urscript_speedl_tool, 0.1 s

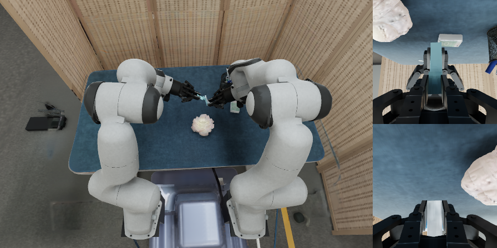R 119 1014 667, -74 67 7, -10 0 -100, 18. L 39 956 673, 89 45 -8, 8 1 100, 16. Camera 1126, -1 89 46, 100 2 0

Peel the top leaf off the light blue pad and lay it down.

speedl(in_tool([0.000, 0.000, 0.000, 0.00, 0.00, 0.00]), a=5) # right
rq_move(254) # right
speedl(in_tool([-0.001, -0.006, 0.001, 0.05, 0.24, 0.01]), a=5) # left
rq_move(206) # left
